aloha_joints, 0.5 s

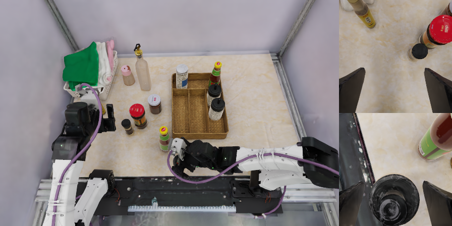R joints 75 69 31 3 2 -1, 91 15 88, 22 78 -59, 96 -28 0, 85. L joints -3 38 53 -50 -2 -1, 217 305 230, 82 1 -58, 0 -100 -1, 88. Camera -175 13 952, 50 4 -87, 1 -100 -4
[-0.051, 0.663, 0.928, -0.865, -0.040, -0.022, 1.00, 1.317, 1.204, 0.539, 0.044, 0.035, -0.010, 0.96]

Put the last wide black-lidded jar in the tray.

[-0.051, 0.663, 0.928, -0.865, -0.040, -0.022, 1.00, 1.317, 1.204, 0.539, 0.045, 0.038, -0.011, 0.37]
